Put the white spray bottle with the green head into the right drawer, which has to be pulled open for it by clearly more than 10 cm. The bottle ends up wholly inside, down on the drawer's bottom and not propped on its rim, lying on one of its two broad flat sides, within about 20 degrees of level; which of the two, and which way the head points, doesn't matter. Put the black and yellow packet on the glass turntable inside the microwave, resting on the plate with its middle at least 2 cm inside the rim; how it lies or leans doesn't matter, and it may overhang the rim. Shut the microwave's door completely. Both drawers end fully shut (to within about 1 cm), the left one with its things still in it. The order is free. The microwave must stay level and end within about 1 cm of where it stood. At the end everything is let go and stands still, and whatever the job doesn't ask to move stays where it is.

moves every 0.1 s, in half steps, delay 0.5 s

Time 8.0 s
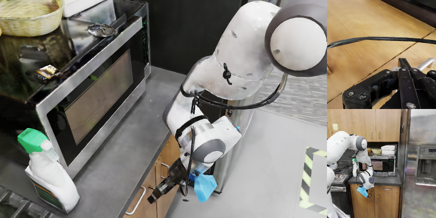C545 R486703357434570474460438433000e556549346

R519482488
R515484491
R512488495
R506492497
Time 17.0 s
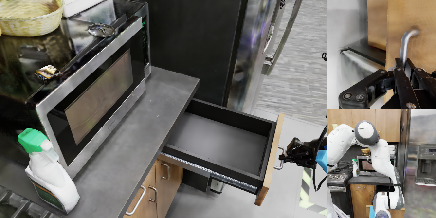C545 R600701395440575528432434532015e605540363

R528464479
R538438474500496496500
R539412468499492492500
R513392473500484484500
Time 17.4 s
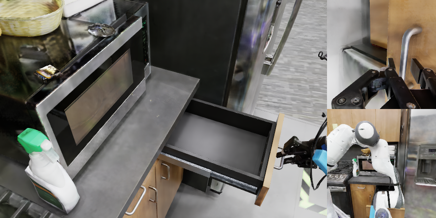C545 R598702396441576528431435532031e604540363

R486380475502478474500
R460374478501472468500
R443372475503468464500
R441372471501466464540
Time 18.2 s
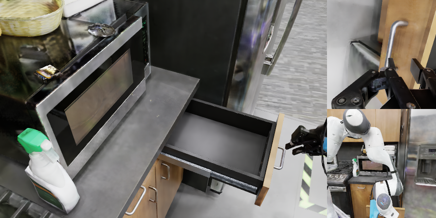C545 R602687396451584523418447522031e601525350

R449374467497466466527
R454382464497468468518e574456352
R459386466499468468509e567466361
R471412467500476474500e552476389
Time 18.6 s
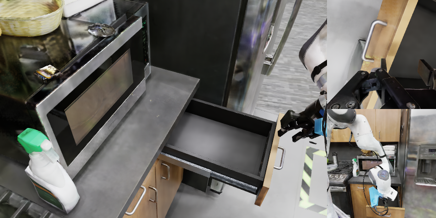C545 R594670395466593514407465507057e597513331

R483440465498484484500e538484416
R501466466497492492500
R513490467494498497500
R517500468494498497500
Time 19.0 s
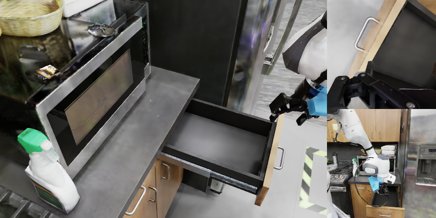C545 R587655395479597508402480492089e602506315

R515504470494498497500
R511502473494498497500
R508500477
R505496485
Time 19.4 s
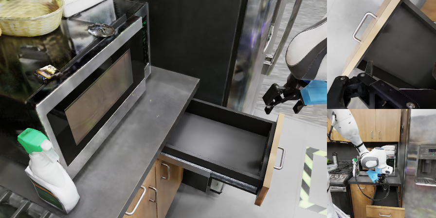C545 R582646395486599509402488484089e607503305

R501496492
R500496498
hold
hold
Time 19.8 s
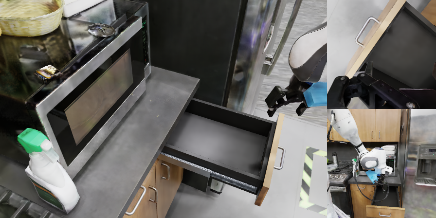C545 R584646392487599507402489484089e608503304

hold
hold
hold
hold
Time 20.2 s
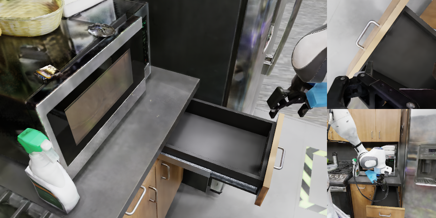C545 R584646391488599506402489484089e608503302

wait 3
R498502502e498500504
R496504502500498498500e497500506
R490504501500498496500e495500509
R482504502499496494500e491502511
R472504503499494490500e489502513
R464504503499492488500e486502517
R454504506501492486500e482502520
R446506507500490484500e478504524
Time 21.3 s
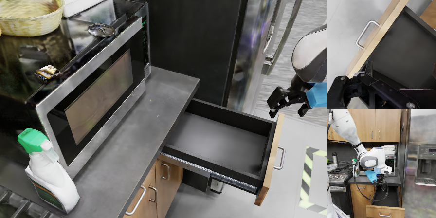C545 R584646391488599506402489483089e608503302

R440506508502488482500e476504526
R436506506504488482500e475504529
R430506507506488479500e471506529
R424506505508486479500e468506527
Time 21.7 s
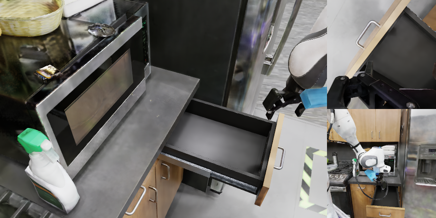C545 R582646390492599506402493481089e608503302

R418506506512486479500e467506529
R412506504516484478500e465508529
R408506503518484480500e462508528
R402506501522484482500e460508526
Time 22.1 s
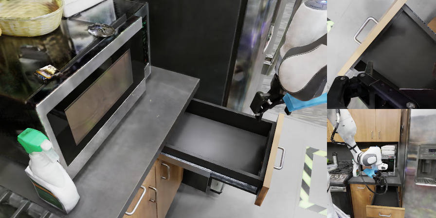C545 R574646390502600509403504475089e605503304

R396504500525482486500e458510526
R387502499527480487500e456510524
R381502493529480491500e456512522
R372500490532478497500e454512520
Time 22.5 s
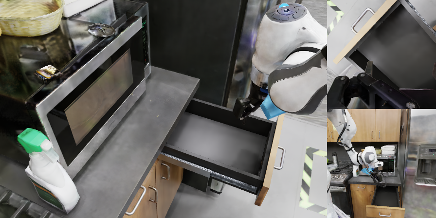C545 R565646391511598515406516469089e602504306

R366500483532476501500e452512519
R361500477533476505500e451514517
R354498470533474509500e451514515
R350498460532472515500e449516513
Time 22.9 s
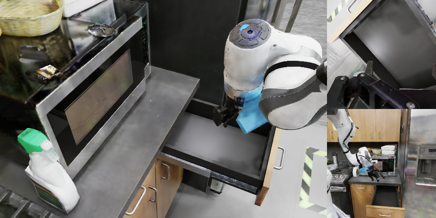C545 R549645390518593532412530462089e596505308

R347498450530470519500e451516511
R346498442526470524500e451516509
R345498432523468526500e450516507
R344498422519468528500e450516505
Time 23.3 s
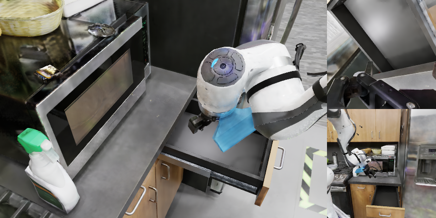C545 R530644388512585551417536458089e591506310

R347498412515468531500e452518503
R352498403511466533500e454518500
R360500397507466531500e454518498
R369500392503466532500e456516498
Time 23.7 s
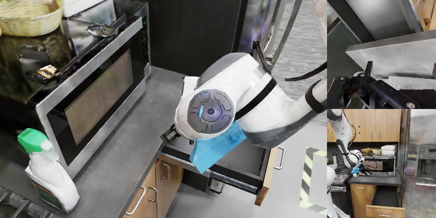C545 R509641381494575565420535451089e585507310

R377502387499468530500e458516498
R387502384497468528500e459516496
R399504385494470525500e461516496
R409506390494472523500e465516495
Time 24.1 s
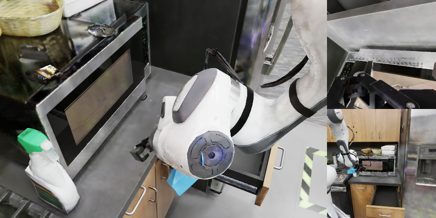C545 R487638370470565569424527441089e580509309

R422508395492474519500e467514495
R432510402492476517500e470514497
R446512413491478513500e474512496
R457512424493482511500e476512498
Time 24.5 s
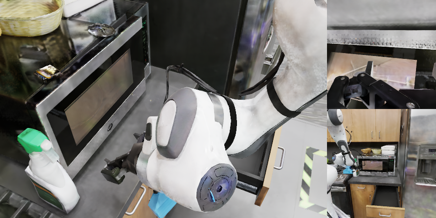C545 R471636357450558564430517430089e576510308

R468514439495486507500e480510498
R480518454496490502500e482508500
R489520467496494498500e484508500
R496522474
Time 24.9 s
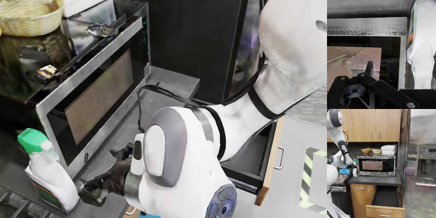C545 R457633341433551554440505420089e573512307

R498522478
R500522480
R500522480
R500522480
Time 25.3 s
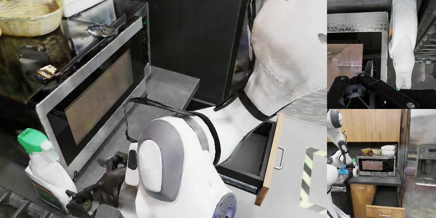C545 R452632334427548549445500417089e572512307

R500520482
R501514490
R502508498
hold
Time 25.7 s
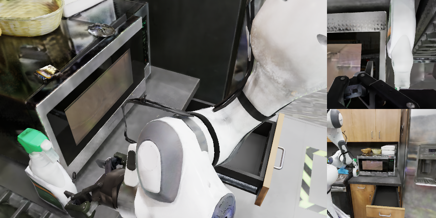C545 R452632334427548548445500417089e571512307

hold
hold
hold
hold
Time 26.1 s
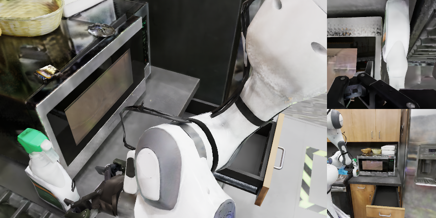C545 R451635331427550547446500416089e570513307

hold
R481512510
R460524522
R441538532
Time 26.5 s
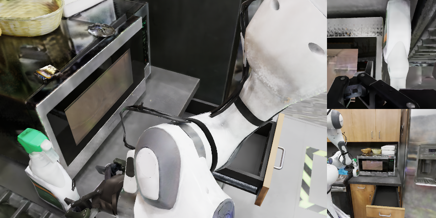C545 R451635332427550547446500416089e569514307

R427552537
R419560540
R415564540
R417560538
R421554534e441570554
R434546526e454562549
R444538523
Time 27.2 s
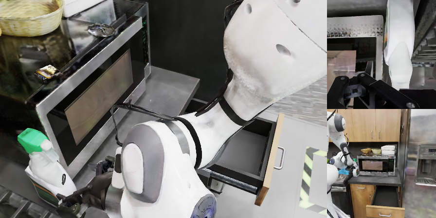C545 R445638336427550548445499417089e564517311

R461524516
R475512508
R486504501500496500460
R492500499500496500460
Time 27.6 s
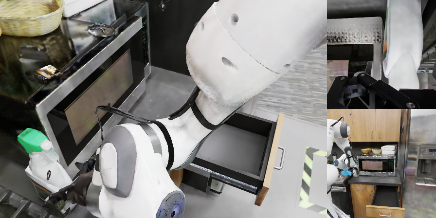C545 R435646342428550548445500417089e555526316

R494498499500496500460
R498500502500496500460
R498502502500498500460
R500502502500500500460
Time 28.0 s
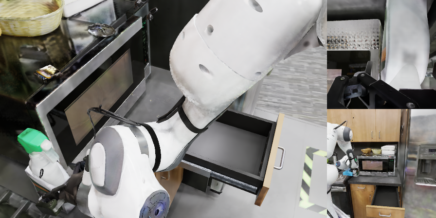C545 R430650344428550548445500417087e551531319

R506484495500500500460
R511464489500500500460
R526444481
R540424474
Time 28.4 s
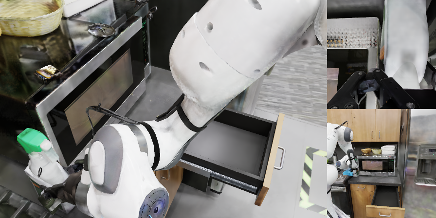C545 R429649344427550547446500416058e551531320

R557408470
R568394474504504504490
R574384479507506505490
R579382483507506507490
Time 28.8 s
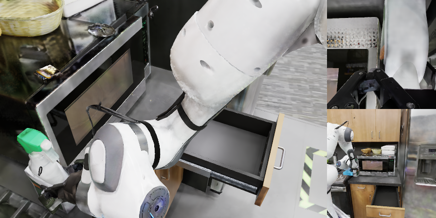C545 R429649344427550546446500416057e552531321

R581382484507506507490
R583384484507506507490
R583384486505508510490
R581384484505508510490
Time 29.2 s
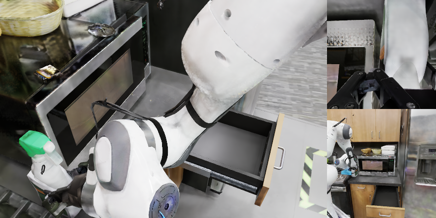C545 R434645338427553543448499414057e556526318

R581384484505508510490
R579384485505508512490
R562402494505508512490
R542418502503510512490
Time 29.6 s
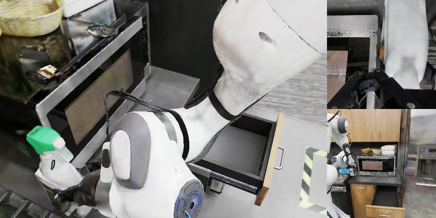C545 R442638335428554543449501414057e564518314

R527432510503510512490
R515442513503510512490
R511448511503508512490
R507448511503508512490
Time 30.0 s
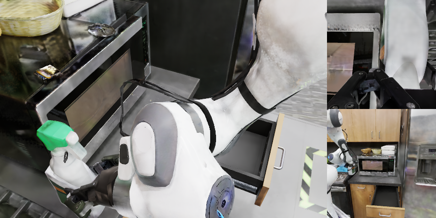C545 R452629330428554543450501414057e574511307

R505448510503508512490
R503452510503506510490
R501464508505504508490
R501478506505502506490
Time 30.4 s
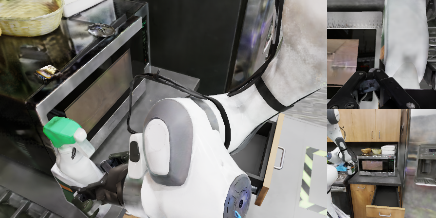C545 R455626330428554544449502414057e579508303

R498494504
R496504500
R494508499
R492508497
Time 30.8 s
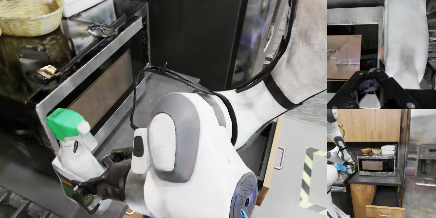C545 R456622330428552545447500415057e581507302

R491506495
R491506495
R492506497
R492506499
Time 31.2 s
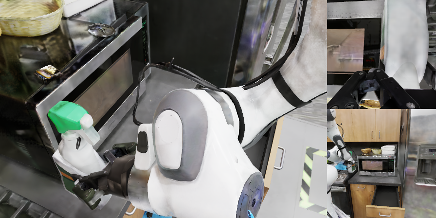C545 R457618332427549547446500416057e584506300

R494504501
R492500501
R494498501
R494496501
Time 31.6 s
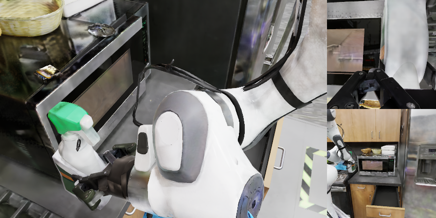C545 R457619331427549547446500416057e584506300

hold
hold
hold
hold
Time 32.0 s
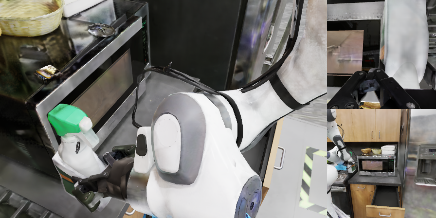C545 R457620331427550547446500416057e583507300

hold
hold
R502502504e500500500
R503504516502502496490e498502504
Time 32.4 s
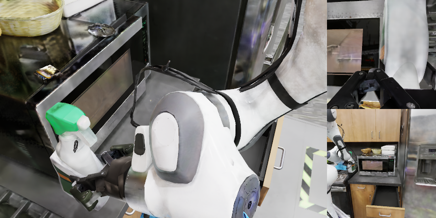C545 R456619331427549547446500416057e582507301

R505508536505506493490e493504509
R510514561511510489490e488506517
R514520587515516485490e482508524
R521528613518520480490e477512530
R531536636520524476490e471516537
R541542653523528470490e470518543
R556550663523530464490e468522549
R570556670522532458490e467524553
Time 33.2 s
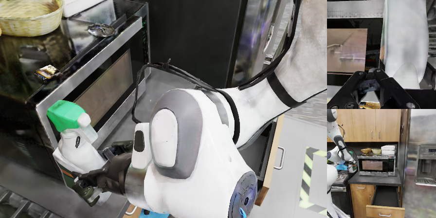C545 R457620335429549550445504417057e582507302

R587564675522532452490e467526555
R605570677519534444490e467530557
R623574673516534438490e467532559
R640578666512534435490e470534561
